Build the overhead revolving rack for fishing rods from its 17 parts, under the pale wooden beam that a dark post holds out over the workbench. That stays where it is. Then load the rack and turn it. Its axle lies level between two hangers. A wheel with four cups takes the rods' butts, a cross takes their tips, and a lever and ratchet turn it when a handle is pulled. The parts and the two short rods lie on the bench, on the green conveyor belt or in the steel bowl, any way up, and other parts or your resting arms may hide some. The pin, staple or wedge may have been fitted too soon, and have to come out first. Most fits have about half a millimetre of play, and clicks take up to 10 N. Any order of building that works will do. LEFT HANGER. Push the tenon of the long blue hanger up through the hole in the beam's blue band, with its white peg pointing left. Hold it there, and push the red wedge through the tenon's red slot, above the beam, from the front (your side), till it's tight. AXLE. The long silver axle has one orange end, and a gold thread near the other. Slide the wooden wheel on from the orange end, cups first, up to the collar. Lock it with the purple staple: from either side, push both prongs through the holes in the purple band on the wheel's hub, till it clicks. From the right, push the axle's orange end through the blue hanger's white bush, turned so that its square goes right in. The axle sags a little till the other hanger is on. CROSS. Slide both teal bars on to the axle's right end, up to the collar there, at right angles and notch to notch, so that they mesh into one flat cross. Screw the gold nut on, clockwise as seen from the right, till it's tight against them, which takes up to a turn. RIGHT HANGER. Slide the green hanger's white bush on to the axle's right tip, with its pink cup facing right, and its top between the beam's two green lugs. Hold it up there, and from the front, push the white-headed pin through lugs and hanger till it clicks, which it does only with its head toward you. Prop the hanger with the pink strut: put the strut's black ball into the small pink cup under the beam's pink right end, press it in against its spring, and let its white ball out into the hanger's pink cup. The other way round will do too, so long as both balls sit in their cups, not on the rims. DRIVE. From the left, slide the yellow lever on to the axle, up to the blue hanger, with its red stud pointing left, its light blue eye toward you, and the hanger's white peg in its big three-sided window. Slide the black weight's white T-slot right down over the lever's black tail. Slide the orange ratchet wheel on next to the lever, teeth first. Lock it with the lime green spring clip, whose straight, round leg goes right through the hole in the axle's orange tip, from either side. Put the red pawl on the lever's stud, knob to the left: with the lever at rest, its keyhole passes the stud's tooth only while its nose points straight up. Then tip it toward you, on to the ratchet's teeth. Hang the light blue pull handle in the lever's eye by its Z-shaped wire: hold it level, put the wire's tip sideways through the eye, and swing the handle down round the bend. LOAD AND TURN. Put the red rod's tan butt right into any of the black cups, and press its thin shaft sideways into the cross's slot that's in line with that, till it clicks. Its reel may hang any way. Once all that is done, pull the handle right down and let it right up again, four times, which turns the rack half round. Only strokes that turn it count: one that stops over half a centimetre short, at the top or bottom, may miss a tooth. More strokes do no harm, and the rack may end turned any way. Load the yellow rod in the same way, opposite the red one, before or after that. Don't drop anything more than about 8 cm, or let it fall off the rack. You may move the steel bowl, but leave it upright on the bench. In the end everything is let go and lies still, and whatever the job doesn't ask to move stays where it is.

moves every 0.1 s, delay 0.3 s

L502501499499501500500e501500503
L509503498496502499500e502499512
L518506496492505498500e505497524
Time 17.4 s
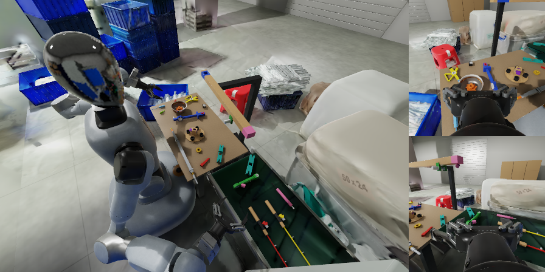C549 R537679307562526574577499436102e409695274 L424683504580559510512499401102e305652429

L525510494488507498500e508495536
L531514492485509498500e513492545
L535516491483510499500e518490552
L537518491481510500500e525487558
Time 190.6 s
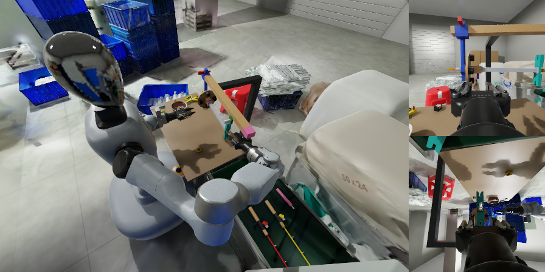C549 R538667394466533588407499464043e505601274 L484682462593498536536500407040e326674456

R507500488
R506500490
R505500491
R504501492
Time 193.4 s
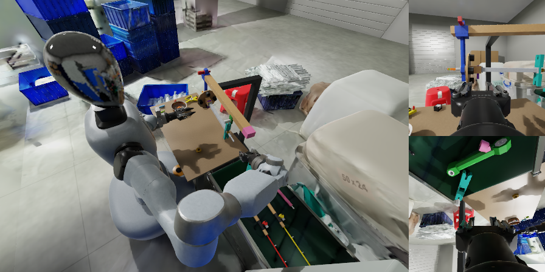C549 R553683374492565575401490498043e496596266 L484682462593498536536500407040e326674456

R510519489485510500500
R506511494491506500500
R503510496492505501500
R506513493491506501500
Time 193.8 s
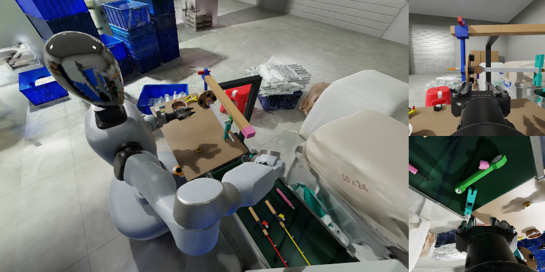C549 R559691368503580560402491517043e496590270 L484682462593498536536500407040e326674456

R505512494491505500500
R504508497494504500500
R503506499495503500500e503489516
R502506498496503500500e503487517
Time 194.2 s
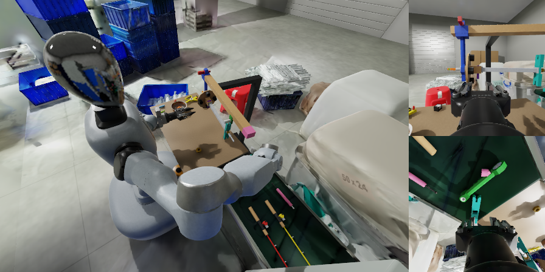C549 R562695365507587548404493527043e498586275 L484682462593498536536500407040e326674456

R502506496495502500500
R503506496496502500500
R503505499497503500500
R503505498497503500500
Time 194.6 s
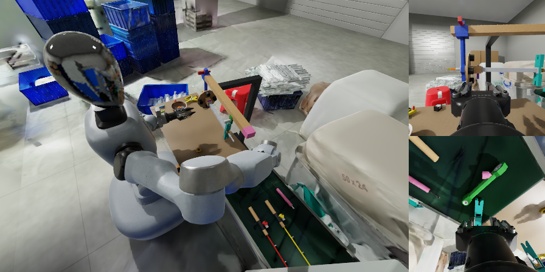C549 R563698363510590542406495532043e499582280 L484682462593498536536500407040e326674456

R502504499496502500500e502489518
R501502501e502490516
hold
hold
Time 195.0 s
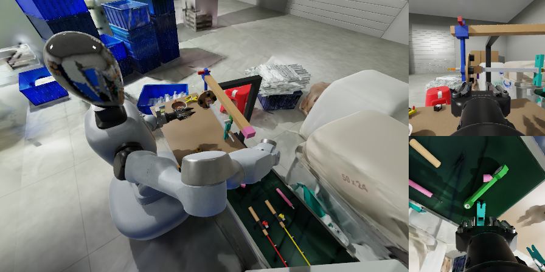C549 R564700362511592537407496536043e500581283 L484682462593498536536500407040e326674456

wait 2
R500509501
R501516502
R499520503
R500519504
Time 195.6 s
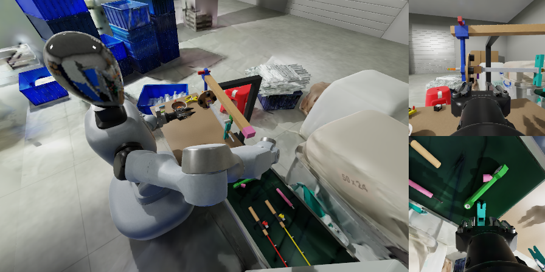C549 R565701362511593535407497537043e500579287 L484682462593498536536500407040e326674456

R499514504
R499508503e504500507
R500505503e503499507
R501506501
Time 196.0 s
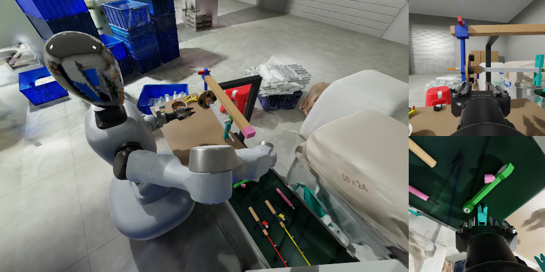C549 R565708362511593535407497537043e503581289 L484682462593498536536500407040e326674456

R500507500
R500506501
R500503502
R500501502
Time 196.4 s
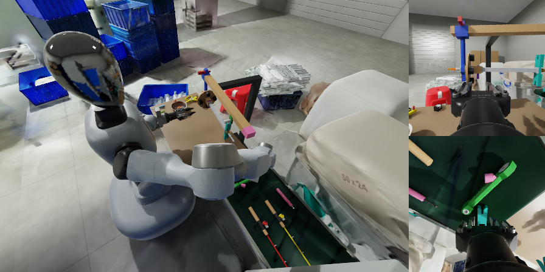C549 R565710363511593535407497537043e505582291 L484682462593498536536500407040e326674456

R500499502501499500460
R500499502501499500460
R500499501500500500468
R500500501500500500473
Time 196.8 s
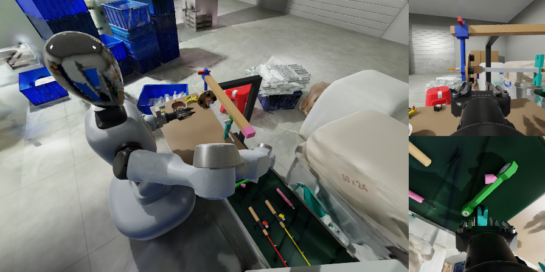C549 R565712363511593535407497537037e505583291 L484682462593498536536500407040e326674456

R500500501501500500472
R500500500500500500472
R500495500
R499490499
R499474496
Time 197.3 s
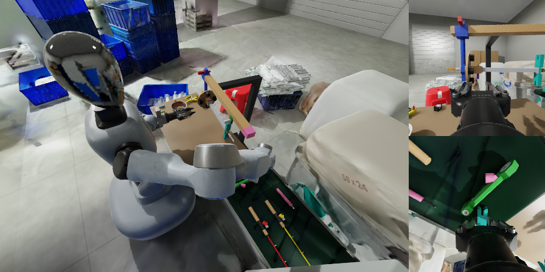C549 R565711364511593536407497537028e505582291 L484682462593498536536500407040e326674456

R498462492
R501472495
R501490498
R498501498
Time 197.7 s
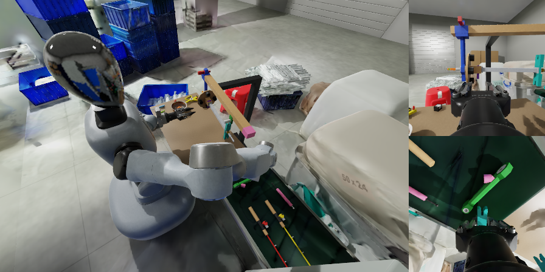C549 R564705362510593535407496537028e503580290 L484682462593498536536500407040e326674456

Re499497503
Re499497503
hold
hold
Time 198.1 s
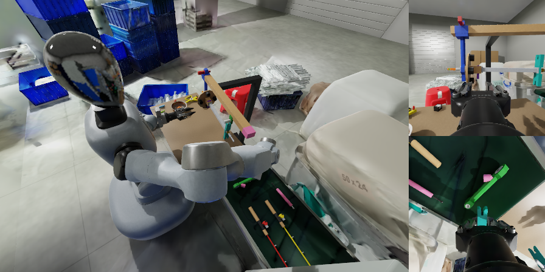C549 R565700362511593536407497537028e500577288 L484682462593498536536500407040e326674456

hold
R495496504505502505490
R490493507510504511490
R492492505512507512490
R493493504511508512490
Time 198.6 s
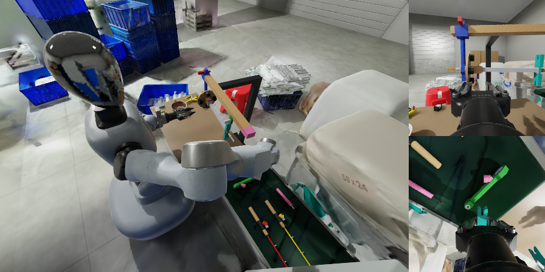C549 R564700362510593537407495537028e500577288 L484682462593498536536500407040e326674456

R491493504511508512490e501507493
R492493505512508512490e501506494
R492494503511507512490
R492494503512508512490
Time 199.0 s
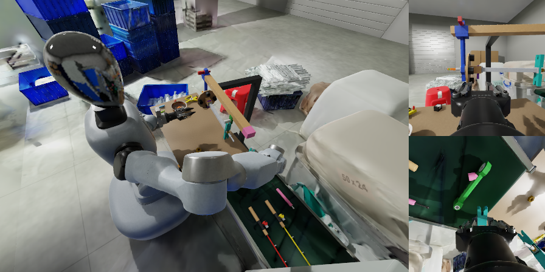C549 R559696365498586551413473542028e500581283 L484682462593498536536500407040e326674456

R491494503512508513490
R491494503512508513490e501510492
R492493504511508512490e501508495
R491495503511507512490
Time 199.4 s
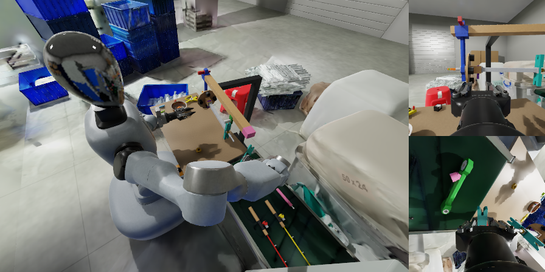C549 R554692368489574566425450543028e500585279 L484682462593498536536500407040e326674456

R490495504512507513490
R490495504512508513490
R491493505512508513490e501510494
R489493506512507513490e501508496
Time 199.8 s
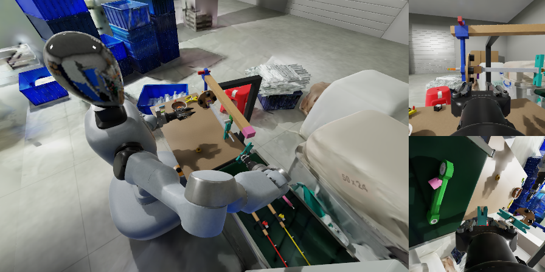C549 R550689371485559579440431540028e500589275 L484682462593498536536500407040e326674456

R489497504511507512490
R488496505512507513490
R488495505512508513490
R488495506512508512490e499511493
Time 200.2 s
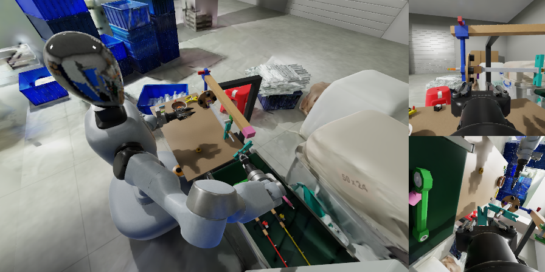C549 R547684374485541590458415532028e500594272 L484682462593498536536500407040e326674456

R488494506512508512490e500510494
R487497505511507512490
R491499502507504508490
R492499503506504507490
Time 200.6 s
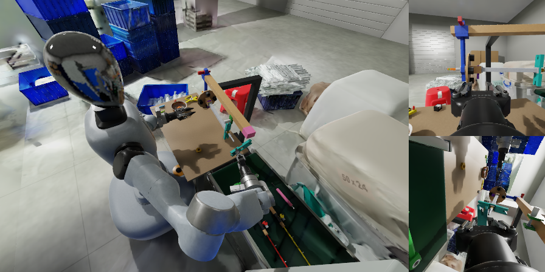C549 R543681377490522597476405519028e499600268 L484682462593498536536500407040e326674456

R494495504507506507490
R492497504507505507490
R495499502505503504490
R496499502504503503490
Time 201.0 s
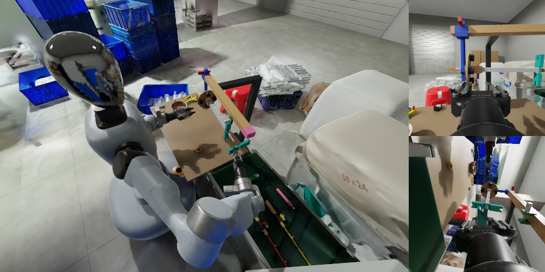C549 R540679378496510599489401509028e499604265 L484682462593498536536500407040e326674456

R496498502504504504490
R494498502504503505490
R495499502504503505490
R496500502504503503490
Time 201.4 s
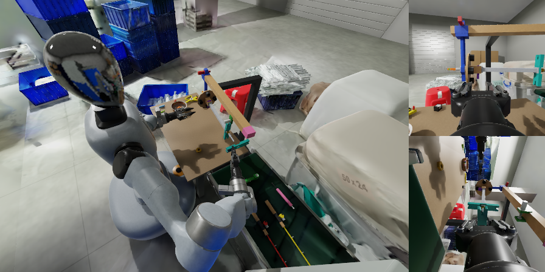C549 R538678379501502600495400502028e498607263 L484682462593498536536500407040e326674456

R497500501502502502490
hold
hold
hold
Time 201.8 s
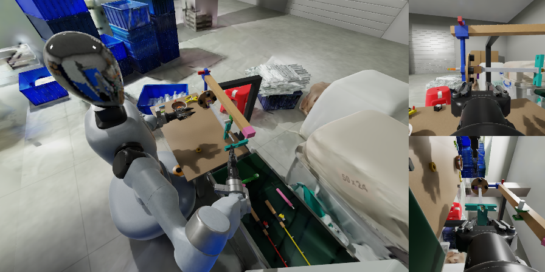C549 R536677380504497600500400497028e497609262 L484682462593498536536500407040e326674456

hold
R499501504
R497501509
R492500518
R490499524
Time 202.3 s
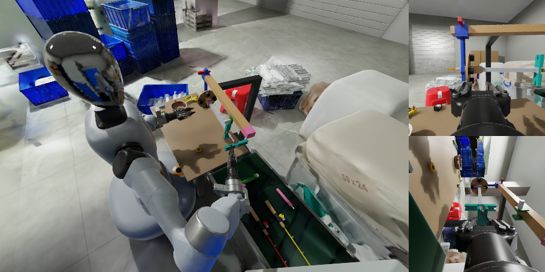C549 R536677381505497600501400497028e497609262 L484682462593498536536500407040e326674456

R488499524
R490500521
R492500517
R495500510
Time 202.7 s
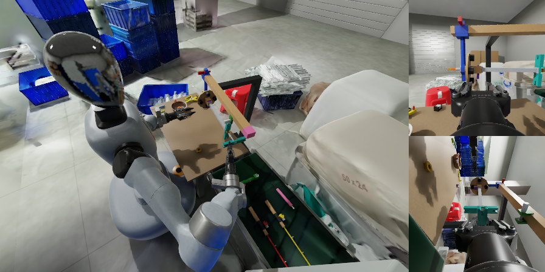C549 R534677387506497600501400497028e500609264 L484682462593498536536500407040e326674456

R496500508
R496500508
R495500509
R496500508
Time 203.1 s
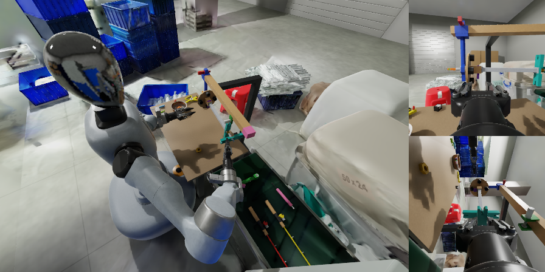C549 R531677392505497600501400497028e503608267 L484682462593498536536500407040e326674456

R497500507
R497500506
R497500507
R497500506
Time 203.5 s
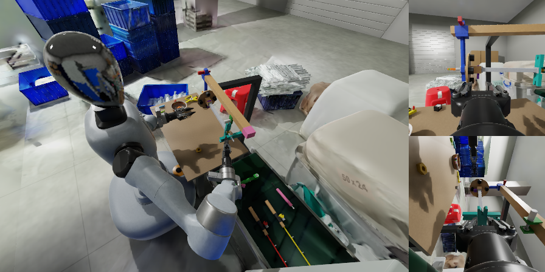C549 R530677395505497600501400497028e504608269 L484682462593498536536500407040e326674456

R498500504
hold
hold
hold
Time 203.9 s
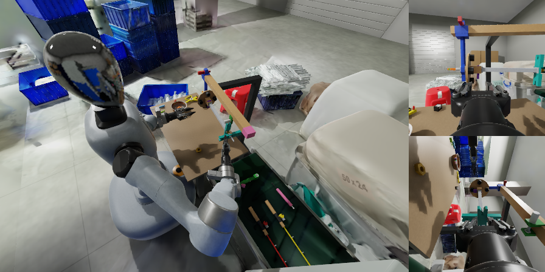C549 R529677397505497600501400497028e505608270 L484682462593498536536500407040e326674456

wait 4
R499500503
R498500505
R496499506
R497499506
R497500506
R497500505
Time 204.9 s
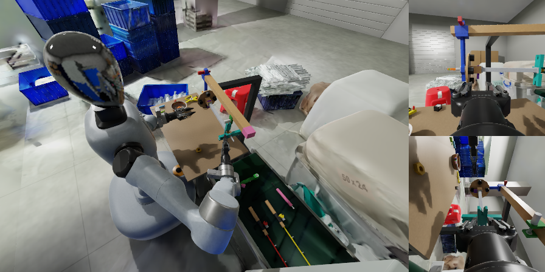C549 R529677399505497600501400497028e506608271 L484682462593498536536500407040e326674456

R497500504
R498500502
hold
hold
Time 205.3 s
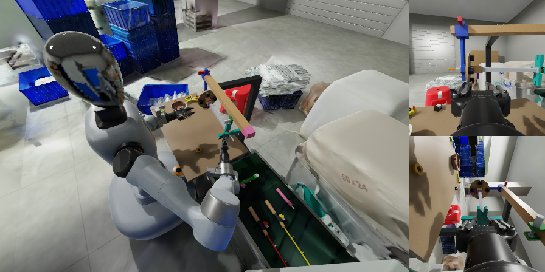C549 R528676401505497600501400497028e507608273 L484682462593498536536500407040e326674456

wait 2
R499499501
R499499502
R499499502
R499500503
R499500503
R499500503
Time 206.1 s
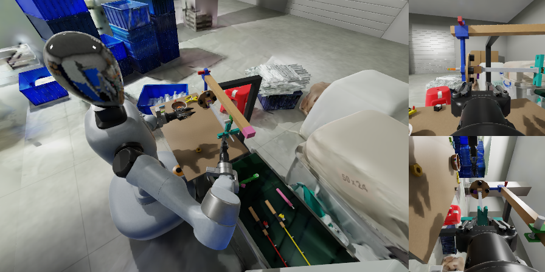C549 R528676402505497600501400497028e507608273 L484682462593498536536500407040e326674456

R499500502
R499500502
R499500503
R499500504
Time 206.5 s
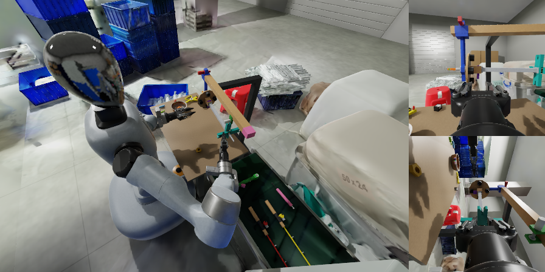C549 R527676403505497600501400497028e507608274 L484682462593498536536500407040e326674456

R498500505
R498500505
R498500504
R498500504
